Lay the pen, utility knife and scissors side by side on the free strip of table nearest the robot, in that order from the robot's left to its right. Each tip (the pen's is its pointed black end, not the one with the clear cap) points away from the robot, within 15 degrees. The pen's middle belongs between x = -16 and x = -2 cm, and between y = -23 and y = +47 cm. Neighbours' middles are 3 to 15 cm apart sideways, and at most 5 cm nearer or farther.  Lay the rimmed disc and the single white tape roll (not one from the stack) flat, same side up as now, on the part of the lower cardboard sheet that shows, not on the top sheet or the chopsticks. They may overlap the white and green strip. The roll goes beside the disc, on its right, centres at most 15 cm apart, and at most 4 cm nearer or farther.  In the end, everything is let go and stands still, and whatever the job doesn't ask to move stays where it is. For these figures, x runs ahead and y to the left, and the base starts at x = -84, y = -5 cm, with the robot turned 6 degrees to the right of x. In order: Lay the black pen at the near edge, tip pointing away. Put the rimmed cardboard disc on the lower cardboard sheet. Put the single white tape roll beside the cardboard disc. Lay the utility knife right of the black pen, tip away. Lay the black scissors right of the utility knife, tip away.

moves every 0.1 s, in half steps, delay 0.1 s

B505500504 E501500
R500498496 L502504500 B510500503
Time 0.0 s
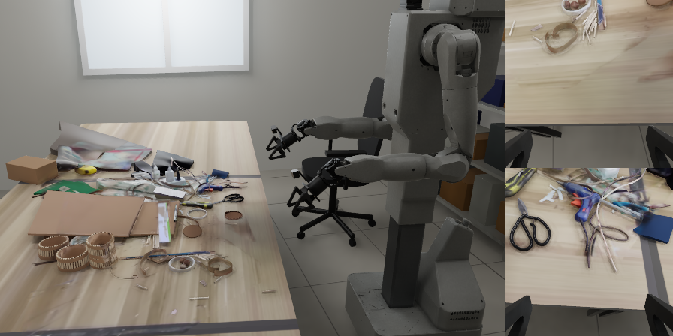C520 R517679781420560500490486598089e668648787 L534681631425563480489518598089e682648658 E500549

R500498496 L502506500 B515500503
R500500496 L502504500 B518500503
B519501503
B519501503
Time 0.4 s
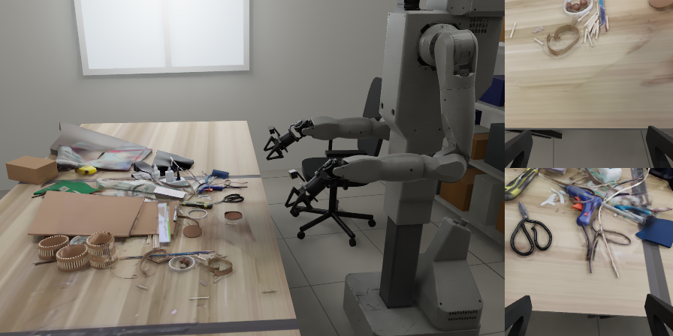C520 R513679780420560500489486598089e665648787 L531681629425563480488518598089e679648658 E500549

B519501503
B519501503
B519501503
B520501503
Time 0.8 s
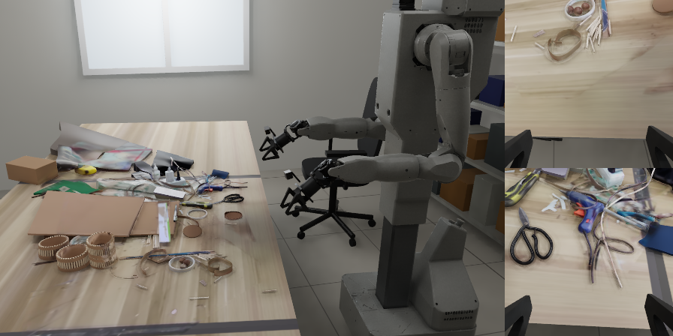C520 R508679778420560499489486598089e660648787 L527681628425563479488518598089e674648658 E500549

B520502503
B520502503
B520502503
B519502503
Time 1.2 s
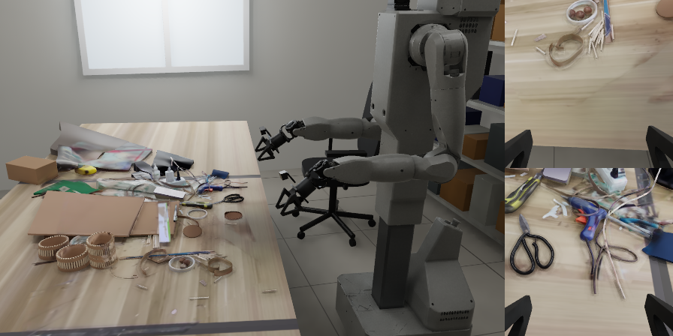C520 R503679777420560499488486598089e654648786 L522681626425563479487518598089e670648657 E500549

B519502503
B519502503
B519502503
B519502503
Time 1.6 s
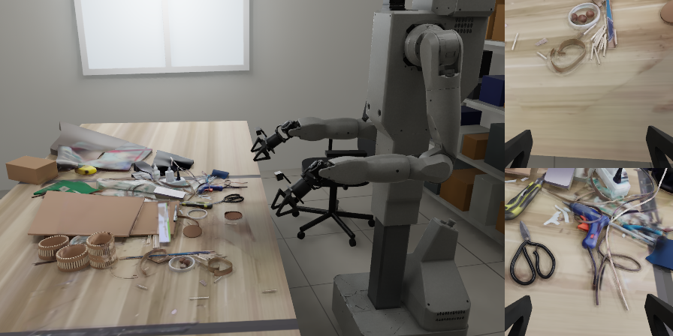C520 R498679775420560498487486598089e649648785 L518681624425563478487518597089e665648656 E500549

B520502503
B520502503
B520502503
B520502503
